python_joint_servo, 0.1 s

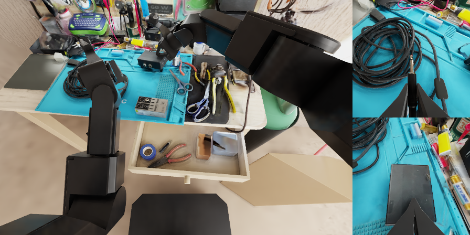R joints -68 -1 71 -28 -53 40 32, 735 90 69, 25 64 -73, 93 -36 1, 0. L joints 17 0 -2 100 -12 27 -75, 603 262 77, 65 30 -70, 45 -89 3, 13. Torso joints 16. Base. Camera 220 24 469, 50 0 -87, 0 -100 0
right.servo_j([-1.180, -0.020, 1.246, -0.493, -0.926, 0.694, 0.554])
right.gripper.move(0.000)
left.servo_j([0.296, 0.005, -0.039, 1.753, -0.210, 0.463, -1.301])
left.gripper.move(0.013)
torso.move(0.016)
base.move(0.000, 0.000, 0.000)

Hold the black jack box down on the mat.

right.servo_j([-1.157, -0.014, 1.256, -0.500, -0.917, 0.686, 0.552])
left.servo_j([0.283, -0.068, -0.082, 1.779, -0.025, 0.293, -1.262])
left.gripper.move(0.000)
